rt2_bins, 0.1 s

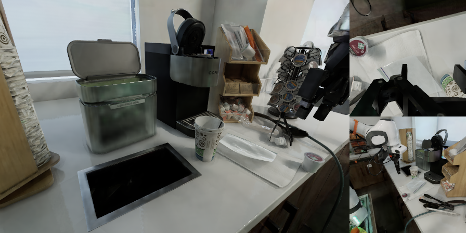R 373 39 196, 12 15 -98, 24 95 18, 67. Camera 265 497 340, 74 -53 -41, -57 -82 5

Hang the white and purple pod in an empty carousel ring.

0 126 118 123 126 137 127 64
